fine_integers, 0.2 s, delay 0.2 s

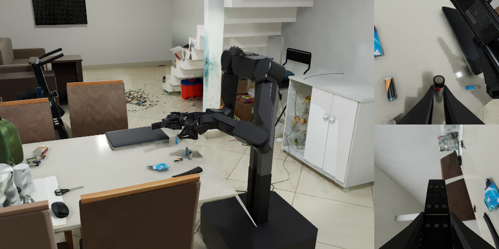R 483 -29 168, 84 53 8, -4 22 -98, 35. L 427 54 117, 62 -53 -58, -32 -84 43, 13. Camera 994 1682 813, -33 -88 -34, -94 35 0
48273,-2906,16790,-12500,8705,-6436,3498,42749,5395,11693,23844,-1777,9967,1285

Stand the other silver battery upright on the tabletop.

48270,-2897,16784,-12508,8707,-6428,0,39363,331,6652,23765,-2813,16445,0
